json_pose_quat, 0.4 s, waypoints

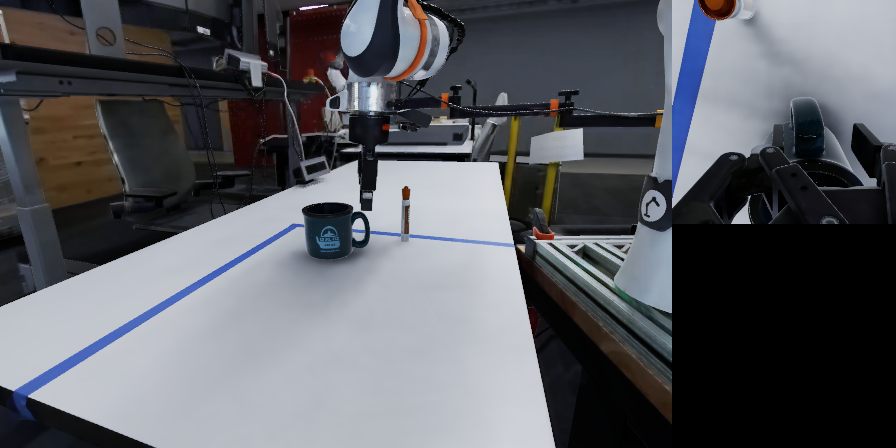R 389 -260 103, 5 1 -100, -8 100 1, 54. Camera 371 438 275, 11 -95 -29, -99 -10 -3
{"arm": {"position": [0.389, -0.260, 0.103], "rotation": [0.025, -0.039, 0.999, 0.005], "gripper": 0.054}}

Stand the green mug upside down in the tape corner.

{"arm": {"position": [0.393, -0.263, 0.060], "rotation": [0.088, -0.040, 0.995, 0.006]}}
